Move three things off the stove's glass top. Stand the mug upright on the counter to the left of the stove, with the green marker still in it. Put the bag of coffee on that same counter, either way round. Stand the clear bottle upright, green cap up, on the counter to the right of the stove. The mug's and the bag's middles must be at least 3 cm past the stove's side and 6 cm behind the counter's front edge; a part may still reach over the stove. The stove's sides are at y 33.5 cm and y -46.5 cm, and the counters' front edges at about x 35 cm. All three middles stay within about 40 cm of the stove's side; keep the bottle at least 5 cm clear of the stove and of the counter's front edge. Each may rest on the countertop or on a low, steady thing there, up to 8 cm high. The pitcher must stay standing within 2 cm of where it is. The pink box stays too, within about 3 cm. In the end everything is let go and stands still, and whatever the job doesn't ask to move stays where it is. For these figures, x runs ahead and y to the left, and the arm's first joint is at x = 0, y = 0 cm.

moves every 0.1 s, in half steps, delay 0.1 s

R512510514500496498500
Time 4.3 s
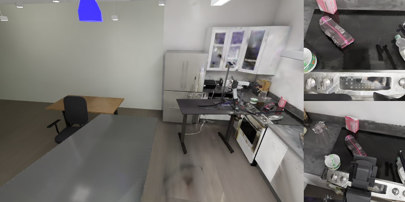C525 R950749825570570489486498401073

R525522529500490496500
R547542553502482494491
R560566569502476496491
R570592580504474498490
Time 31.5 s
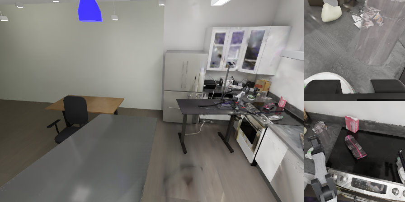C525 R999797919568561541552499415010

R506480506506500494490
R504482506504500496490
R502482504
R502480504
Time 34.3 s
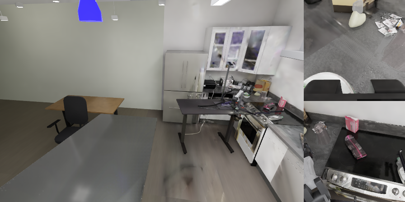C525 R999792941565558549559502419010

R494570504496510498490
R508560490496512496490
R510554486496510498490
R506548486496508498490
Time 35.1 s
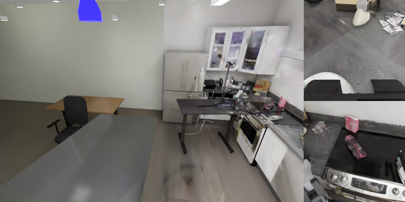C525 R999796944567556548558501418010

R498546490494504504490
R496538494496502504490
R498532496
R496532496
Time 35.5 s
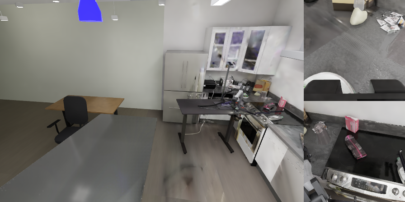C525 R999797944569556546556500417010

R496532496496500504491
R494530496496500504491
R494530496496500504491
R494530494494500506491
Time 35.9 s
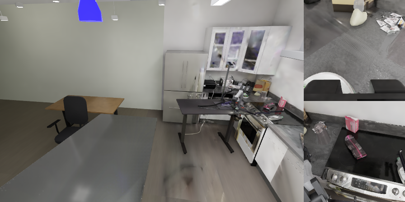C525 R999797944569555547556500417010

R494530494494500506491
R492530492494498506491
R492528492494498506491
R492526492492498506491
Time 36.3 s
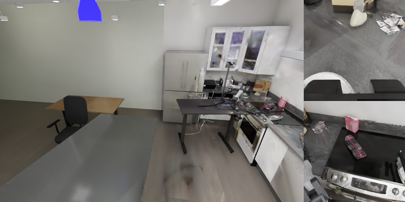C525 R999797944570554547555501417010

R490526494492498506491
R490524494494498506491
R492520494494498506491
R492516494494498506491
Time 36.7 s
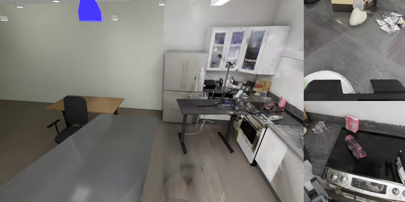C525 R999798944570555546555500417009

R492516496494498506491
R492516494494498506491
R492514494496498506491
R492514494496500504491
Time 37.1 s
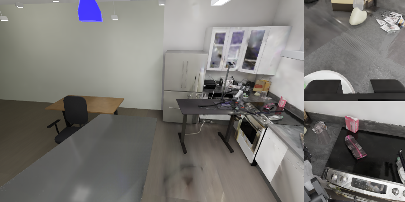C525 R999799944569555546555500417009

R490514494496500504491
R492512494496500504528
R494512494496500504528
R494512494496500504525
hold
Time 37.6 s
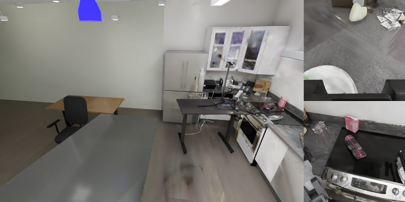C525 R999801943568558545555500417036

R500494500
R500494502
R502494500
R502492500
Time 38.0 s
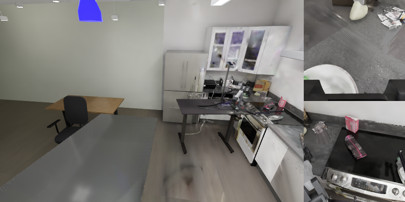C525 R999801943568558545556500417037

R502494500
R500494500
R502494500
R502494500
R502494500
R502494500
R502494500
R502494500
R500494500
R500494500
R500496500
R500496498
R500496498
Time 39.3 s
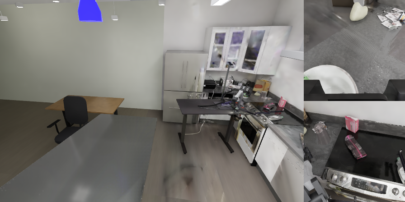C525 R999801943568558546556500417037

R496472498502500498500
R492448498504500494500
R490408498506500490500
R492368500510500484500
R504344490523510474500
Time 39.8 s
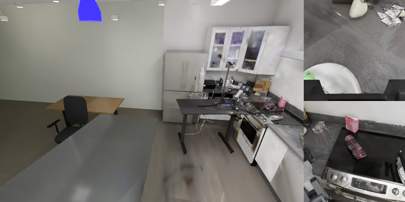C525 R999801941567560544556500417037

R512324480535518469500
R533342463553536461508
R555366453569552458508
R569392438579564456510
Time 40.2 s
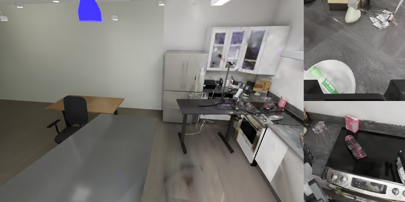C525 R995792934573554542549502413042

R580404424583570458500
R582400418585572456508
R578404406583574458505
R576404398583576458508
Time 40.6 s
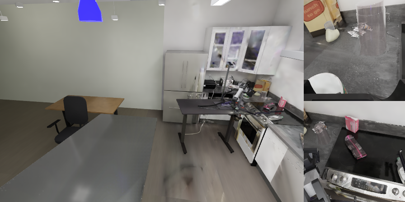C525 R999793924589536530522523405052

R574406396583576456505
R572410400585576454508
R566424405585572454505
R560452405585570458506
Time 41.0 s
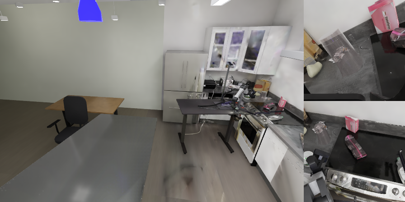C525 R999788908598518502493550413061

R554476397583570462500
R559486387585572462505
R565478383589574458500
R575466384591574452500
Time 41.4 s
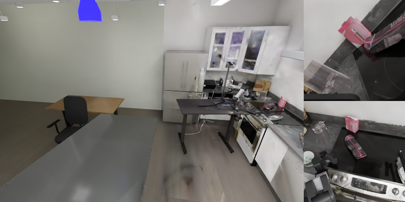C525 R999792892595512472472574439066

R577462384593574450500
R571482384587572456500
R561506385581568464500
R542536397561556475500
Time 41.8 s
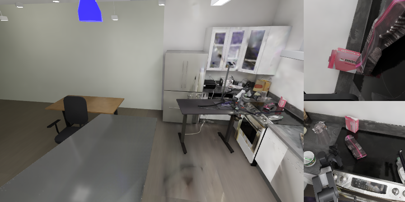C525 R999789873579514441476596490066

R526558409542544487500
R512568426526532495500
R507566440514522498500
R509534464510514496500
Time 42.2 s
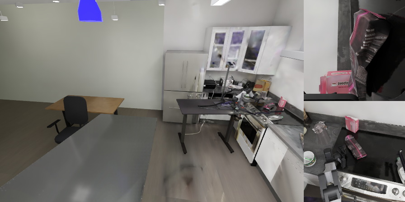C525 R999798861568522430476597507066

R514502480508508490500
R520484490508506488500
R520484490508504488500
R520484492506504488500
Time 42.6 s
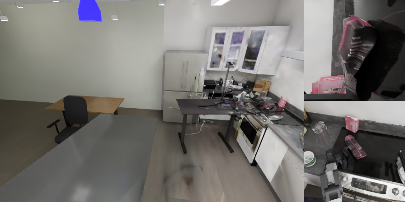C525 R999802859565524428474596509066

R520484492506504488500
R518486492506504488500
R512488496504502492500
R506494500
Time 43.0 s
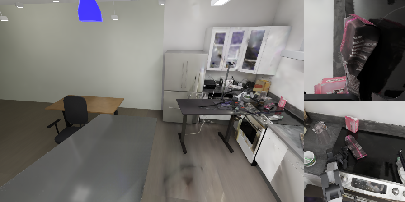C525 R999801857565523427479597511066

R502498504
hold
hold
R500498504
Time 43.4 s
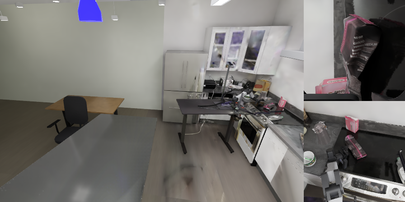C525 R999801857565523427479597512066

R500496504
R500496504
R500496504
R500496502
R500496504
R500496502
R500496502
R502496500
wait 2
R508496496502498498500
R514494490504496496500
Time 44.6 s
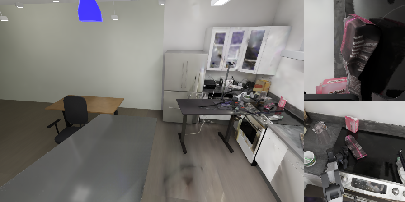C525 R999801857565523427479597512066

R522498482508492498500
R529502473508488500500
R535508461510484504500
R537508459510482506500
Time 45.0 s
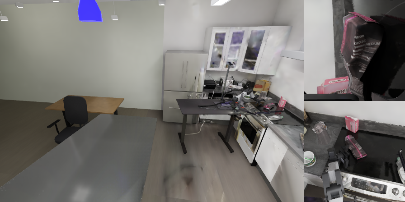C525 R999800854567524430481597515066

R535510465508480506500
R533508473508478506500
R528504485506478504500
R524504493506480504500
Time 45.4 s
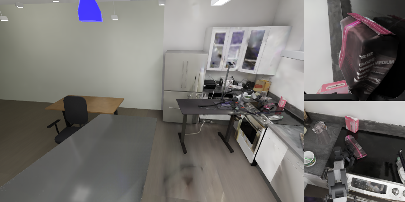C525 R999801848570528434478596518066

R518504498504484504500
R512502504502488504500
R508502506500490502460
R508500504500492502460
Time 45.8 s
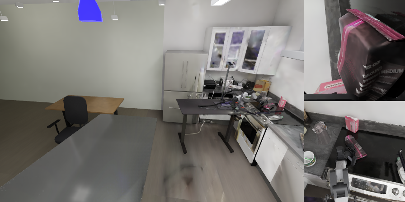C525 R999802847573530438476595518060

R506500502500494500460
R506496500502496500466
R506496500502496500469
R504496500500496500469
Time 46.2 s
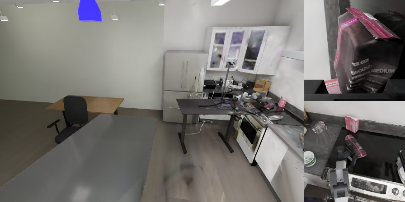C525 R999803847574530439476595518031

R504496500500498500469
R500482502
R496466504
R492440508
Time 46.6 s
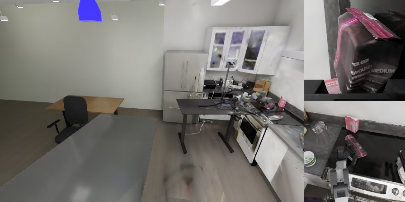C525 R999803847574530440475595518031

R486412512
R482388516
R480364518
R488370512500502492490
R496378512502504486490
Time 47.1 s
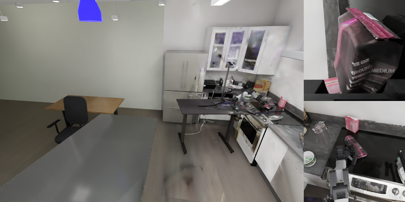C525 R999799847572535441468593516031

R500392512502504484490
R498406512502504484490
R500406512502504484490
R502402512502504480490
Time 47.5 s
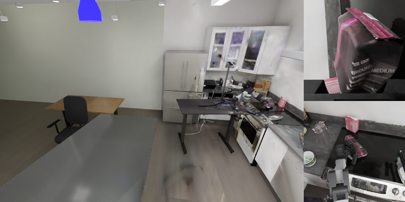C525 R999797847572536441467593516031

R502402512504504480490
R504410506504504480490
R504428500502506484490
R502458492502506490490
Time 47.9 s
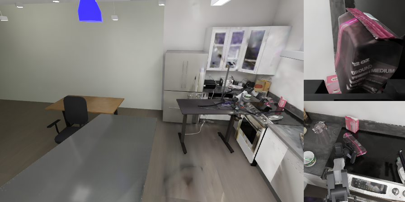C525 R999786850574532441472595517031

R500492488502506496490
R502512492
R502516494
R502516496
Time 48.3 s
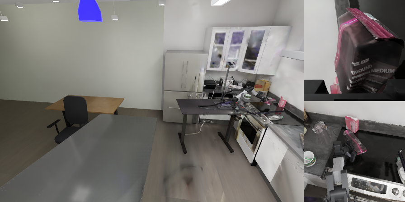C525 R999783849574530440476595518031

R502516498
R502516500
R502516500
R502516500
R502516502
R502514502
R502514502
R502514502
R502514502
R500512502
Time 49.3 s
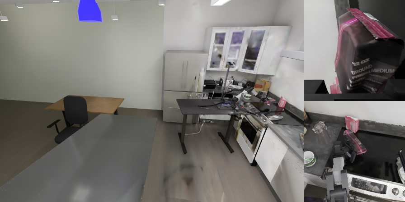C525 R999784849574530440476595518031

R500506500
hold
hold
R502496502
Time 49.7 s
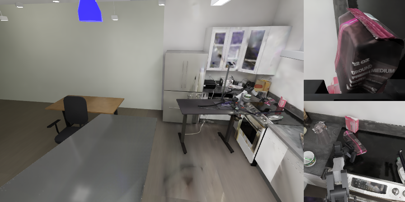C525 R999785849574531440474595518031

R492494518498490498490
R481490536498480498490
R461484561498466500490
R444470587496454500490
R442430611498444492490
R451384627502440480490
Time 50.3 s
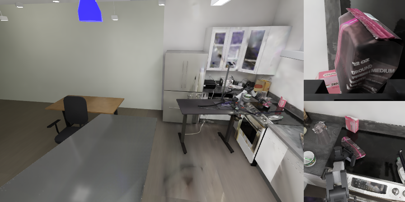C525 R999798856577540451459591511031

R461356635507436472490
R461354635507438470490
R463374639505438472490
R461398647502438478490
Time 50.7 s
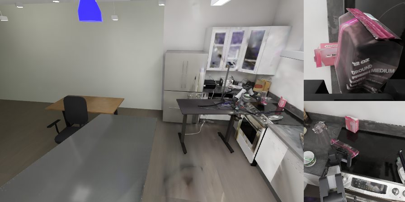C525 R999787874589538476462592503031

R468420659500440484490
R474432665500442488490
R492430668500448486490
R512430668502452486490
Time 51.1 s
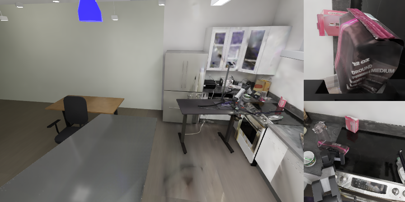C525 R999784894593537497463593494031

R526452665502458488490
R525490657496462498490
R517544644492466506490
R511578636488468510490
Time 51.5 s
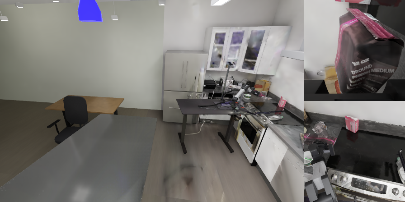C525 R999772920595527515474596494031

R498620598488474512490
R491648564488480510490
R485642528490488508490
R490618514494492502490
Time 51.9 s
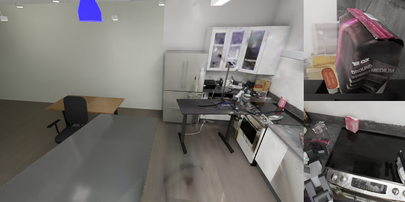C525 R999786935592530525472595489030

R486630504490492506490
R480652502486492512490
R476654497482492518490
R470656495477492524490
